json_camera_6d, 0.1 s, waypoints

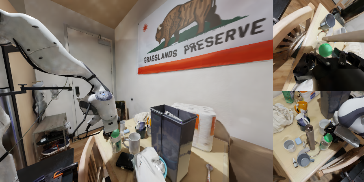R -161 295 548, -4 81 59, 39 -53 75, 78. Camera 530, 0 -99 -12
{"arm": {"position": [-0.161, 0.295, 0.548], "rotation": [-0.919, -0.265, 0.292, 0.392, -0.528, 0.753], "gripper": 0.078}}

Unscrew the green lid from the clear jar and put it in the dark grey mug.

{"arm": {"position": [-0.156, 0.300, 0.552], "rotation": [-0.927, -0.252, 0.277, 0.372, -0.534, 0.759], "gripper": 0.078}}
